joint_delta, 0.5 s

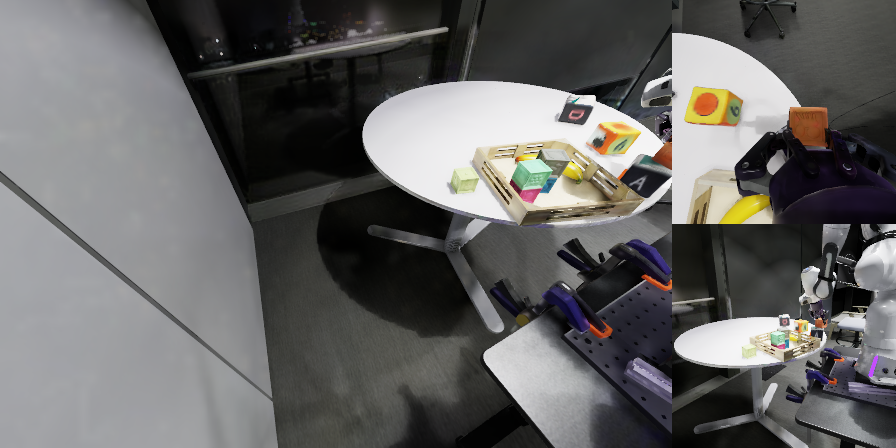R joints -34 21 -17 -132 -55 160 -71, 320 -457 110, -15 -44 -89, -95 31 1, 48. Camera 139 544 543, 65 -24 -72, -43 -90 -8

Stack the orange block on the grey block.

R500466512487520476482460
